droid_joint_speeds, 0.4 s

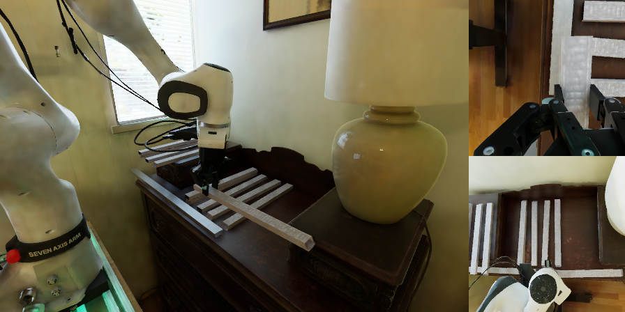R joints -36 -13 24 -158 21 141 56, 365 -67 132, -2 15 -99, 100 7 -1, 32. Camera 5 -563 463, 64 69 -35, 73 -68 -1

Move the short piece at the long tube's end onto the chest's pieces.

[0.46, -0.02, 0.27, 0.21, 0.00, -0.22, -0.15, 1.00]
